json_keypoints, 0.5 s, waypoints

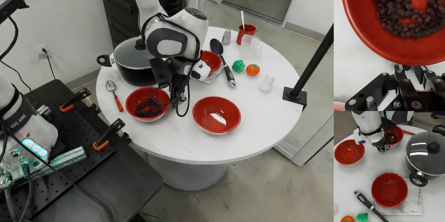R 445 -106 14, -18 11 -98, 51 86 0, 24. Camera 60 -468 576, 46 47 -75, 69 -72 -3
{"arm": {"points": [466.5, -119.4, 131.2, 433.5, -125.4, 13.8, 456.0, -87.0, 13.9]}}

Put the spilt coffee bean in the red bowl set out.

{"arm": {"points": [464.3, -118.7, 131.2, 437.6, -114.0, 13.9, 447.8, -96.8, 13.9]}}
